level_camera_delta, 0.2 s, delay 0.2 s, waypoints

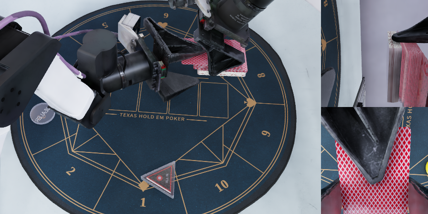R 91 588 512, -57 82 -1, 2 2 100, 63. L 62 621 517, 89 8 46, 8 -100 1, 86. Camera 731, 0 83 56, 100 0 0

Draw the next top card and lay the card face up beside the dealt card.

R502500500501501499493 L500490502504500497500
